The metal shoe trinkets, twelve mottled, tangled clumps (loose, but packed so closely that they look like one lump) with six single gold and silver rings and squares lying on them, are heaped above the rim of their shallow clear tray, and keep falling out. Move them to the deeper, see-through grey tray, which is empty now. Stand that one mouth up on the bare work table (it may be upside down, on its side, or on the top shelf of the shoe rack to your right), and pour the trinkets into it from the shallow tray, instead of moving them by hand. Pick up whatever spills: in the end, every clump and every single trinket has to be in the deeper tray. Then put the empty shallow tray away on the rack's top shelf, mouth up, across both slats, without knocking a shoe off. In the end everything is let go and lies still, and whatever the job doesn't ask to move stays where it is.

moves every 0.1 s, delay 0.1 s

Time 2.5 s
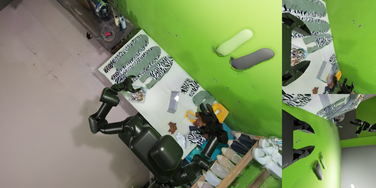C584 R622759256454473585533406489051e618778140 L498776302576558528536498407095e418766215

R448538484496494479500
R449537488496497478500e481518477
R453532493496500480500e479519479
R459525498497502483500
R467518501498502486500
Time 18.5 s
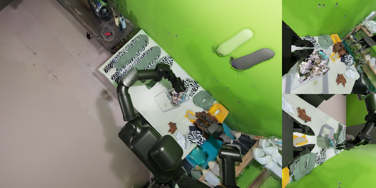C584 R618776227446558561575500567036e632730106 L592784285564567463424549457003e473719292

L495489495505500492498
L495488495505500492499
L495489496504500492498
L495489496504500492499
L495490495505501492498
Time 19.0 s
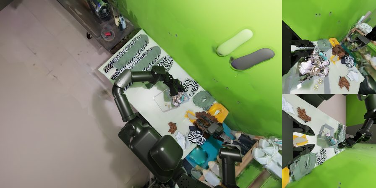C584 R618776227446558561575500567036e632730106 L590779283573561469432563462003e463720290

L495490495505501492498
L495492495504500493498
L494494495504500493499
L494494495504500492499
L494494494504500492498
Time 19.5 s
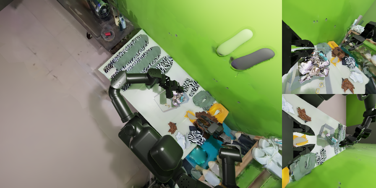C584 R618776227446558561575500567036e632730106 L587775282581553474441574469003e455723288

L494494493504500492499
L493495493504500492498
L492496494505500491498
L492498493505501491498
L491498492505501491498
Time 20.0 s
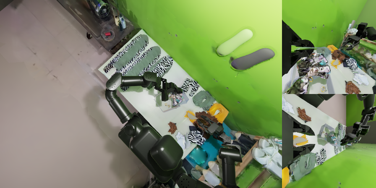C584 R618776227446558561575500567036e632730106 L584772280588542478453585476003e447728284

L490498491505500491498
L487498489506500489498
L485498488507500488498
L481501486508500486498
L479501484509500484498
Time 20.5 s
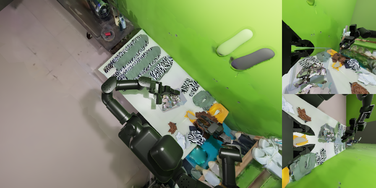C584 R618776227446558561575500567036e632730106 L578770276595526483472595489003e438734278

L474503481511500482498
L471503479512500479498
L468503477513500477498
L465503475514500476498
L465506475515500475498
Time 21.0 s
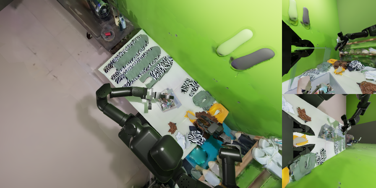C584 R618776227446558561575500567036e632730106 L565769268599494484508599511003e427740266

L466510476515500475498
L480511486507500487498
L494509495
hold
hold
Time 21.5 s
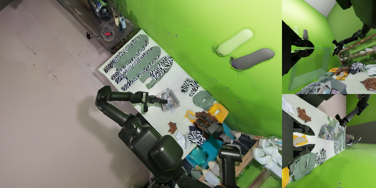C584 R618776227446558561575500567036e632730106 L553771260592467480538588529003e425743264

hold
L500491499
L500480500
L505470500497500504498
L512467500493499509498
L521473499487499516498
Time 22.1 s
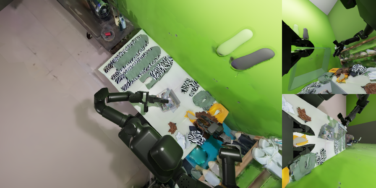C584 R618776227446558561575500567036e632730106 L555764260594472482532591525003e422743260

L528483498482499522498
L532490497481500524498
L534495496480500525498
L535498497480500526498
L535499496480500525498
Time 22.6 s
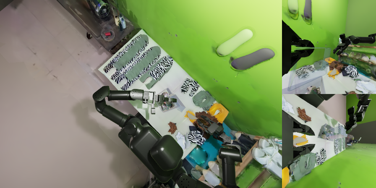C584 R618776227446558561575500567036e632730106 L570760261599511489488599490003e426738265

R499495498500502501505 L535501496481500525498
R498490496500504502505 L535502497481500525498
R495479492500506502500 L535503500481500526498
R491470490500508502500 L536504502481499526498
R477461494502504498500 L537504503481498526498
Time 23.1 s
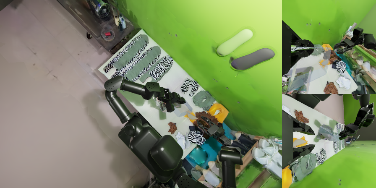C584 R616772226447557563578503562040e631729103 L586763259585548478447574458003e449725285

R465457499502500493500 L536505504480498526498
R454465512504494488500 L537505505480498526498
R449475524506488485500 L537507505479498526498
R451487525505489488500 L534507504481498524498
R459492524505494491500e512502536 L530507505484497521498
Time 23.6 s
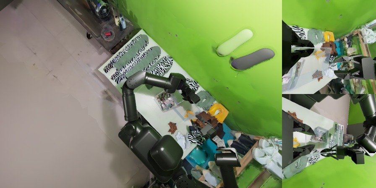C584 R598756229453560565576490565040e632723106 L603767258554572456424519438003e486710291

R474503515503497496500e507508523 L524505504487498517498
R483511507 L520505503489498513498
R496510502 L514504503493498509498
R497504500 L508503502496499506498
L503502501498499502498
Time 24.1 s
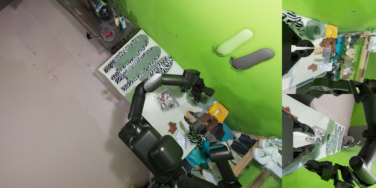C584 R586757236454561565571481568040e635724116 L615769259533573441425482436003e511709286

L501503501
L499502500
hold
hold
R499508499
R498516497501500499500
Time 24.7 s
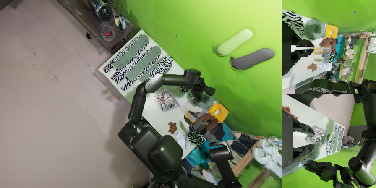C584 R586757237454561565571481568040e635725116 L616769259533573440426481436003e513710285

R499527497
R501533499
R501528499499500501482
R501519500499500501482
R502508501500501500464
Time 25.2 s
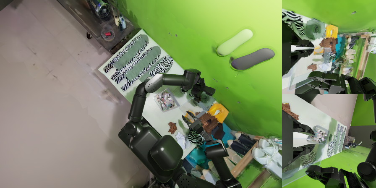C584 R586769236454560565570480568032e635729115 L615769259533573440426480436003e513710285

R502503500500501500473
R501501500500500500484
hold
hold
hold
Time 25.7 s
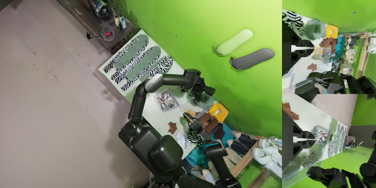C584 R586771236454561565571480568003e635730115 L615769260533573440426481435003e513710285

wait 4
L500500500500500501533
L500499500500500501533
L501499501500500500526
L501499503500500499510
L502491503
L502484504
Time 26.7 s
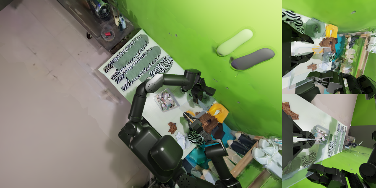C584 R586771237454560565571480568003e635730115 L615769259532573439426480436033e513709285

L505468506
L507457507
R503497495499502499498 L493457519502499498500
R507494491499504497498 L478463530504498497500
R515487485499506494498 L465478538504497497500
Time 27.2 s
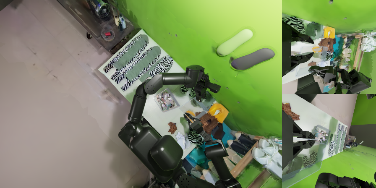C584 R588770235457562566572480566003e634729113 L614753265533573440426481436033e511704284

R519483479498509492498 L459491536504498497500
R528476471499514490498 L455501536504498497500
R533473464499517489498 L455503535504499497500
R541470460501522490498 L455505534504499497500
R543468458504525492498 L455507534504498497500
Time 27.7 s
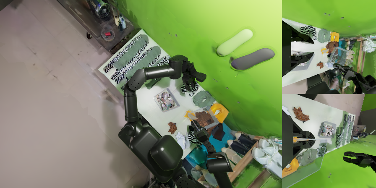C584 R602761221483569571583472547003e628722099 L593750284539575447428490432033e488704289

R546469456505527494498 L455507534504498497500
R546470456506527496498 L456507533504498497500
R546471455506528499498 L464506528504499498500
R547473454507529500498 L470505523503499498500
R548473455507529502498e461496470 L480503515
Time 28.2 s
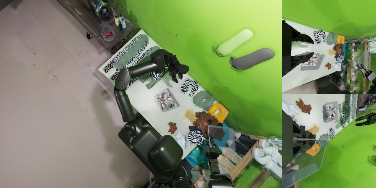C584 R622748199521564574593465505003e612722079 L573754300544577454430498429033e469710290

R548474454507529503498e462490475 L486502510
R549476453505529504498 L494501504
R548478453505528505498 L498500503
R549479453505527505498
R549480452504527505498e479479493
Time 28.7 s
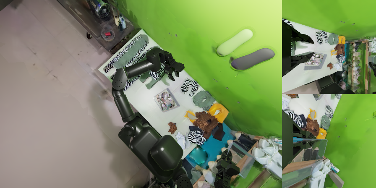C584 R647735175554558561583472453003e596720068 L567755305546577455430499429033e465712289

R549482452503525505498e482475496
R549484450502524504498
R547489451501523503498
R546493453501521502498
R534510465501515502498
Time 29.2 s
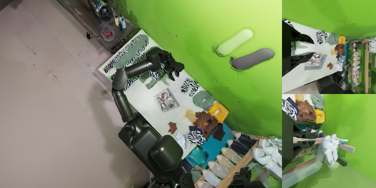C584 R674726147573560532553480417003e589710066 L567755305546577455430500429033e465712289

R524524475500510501498e491500497
R510529489500504501498e491502496
R501526497
R498515501
R499505501
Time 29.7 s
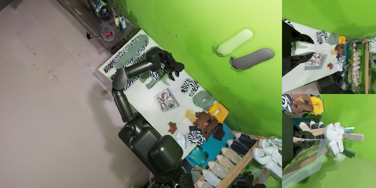C584 R682735138576561523542481411003e586710065 L567755305545577455430500429033e465712289

hold
hold
R500503501
R500506501
R499507500
R499505500
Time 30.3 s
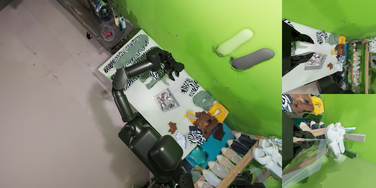C584 R682737138576561523542481411003e586711065 L567755305545577455430500429033e465712289

R500505500
R500506501
R499506501
R499506501
R500506500
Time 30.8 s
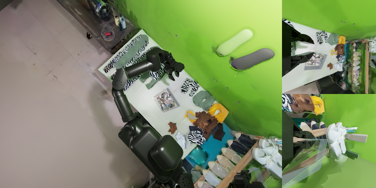C584 R682739138576561523542481411003e585711065 L567755305545577455430500429033e465712289

R500506500
R499505500
R499505501
R500505501
R500505500
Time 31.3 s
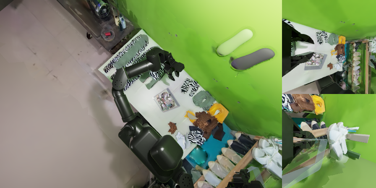C584 R682742138576561523542481411003e584712064 L567755305545577455430500429033e465712289

R499506500
R500500500
R500500500500500500498
hold
hold
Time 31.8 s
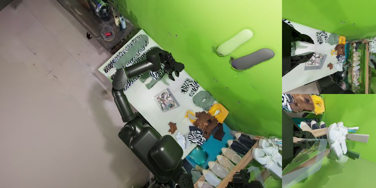C584 R683742138577560523542481411003e584712064 L567755305545577455430500429033e465712289

hold
hold
R499501500500500500528
R500500500500500500528
R500499500500500500523
R500499500500500500509
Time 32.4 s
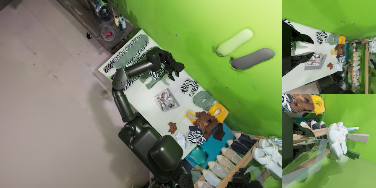C584 R683742138577560523542481411025e584712064 L567755305545577455430500429033e465712289

R500492501
R499485503
R495471503
R491462502
R489460499
